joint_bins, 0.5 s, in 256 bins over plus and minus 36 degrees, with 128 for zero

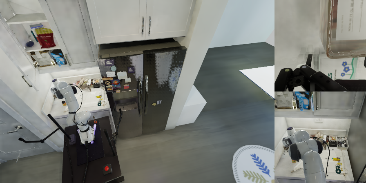R joints 11 46 12 -82 -17 132 127, 710 254 17, 12 -1 -99, 98 -15 12, 88. Camera -940 -346 1503, 65 -24 -72, -34 -94 0

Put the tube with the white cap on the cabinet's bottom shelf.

108 77 130 71 141 132 123 113
